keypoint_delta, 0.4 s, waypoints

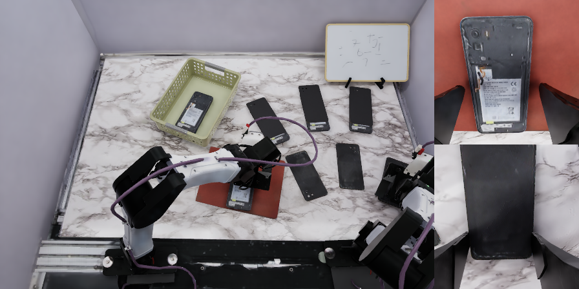R 506 920 334, 25 83 51, 90 -1 -43, 75. L 61 909 382, 10 89 44, 98 -1 -19, 92. Camera 940, -2 87 49, 100 2 0

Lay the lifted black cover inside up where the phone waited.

R500500500512500494488500506 L499508500501502498492500499
